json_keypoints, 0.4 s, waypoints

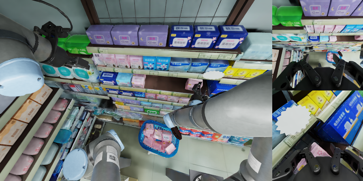R 611 -327 69, 92 -40 0, -27 -62 -73, 72. L 375 360 427, 47 -1 -88, -1 -100 0, 88. Camera 73 -4 764, 52 19 -83, 20 -98 -10
{"right": {"points": [501.1, -278.6, 68.7, 623.6, -298.2, 102.5, 598.3, -355.7, 35.0]}, "left": {"points": [318.6, 360.2, 532.5, 375.1, 305.8, 427.0, 375.7, 413.3, 426.7]}}

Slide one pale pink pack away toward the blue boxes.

{"right": {"points": [499.2, -283.7, 69.0, 621.5, -304.3, 102.9, 595.7, -361.6, 35.3]}}
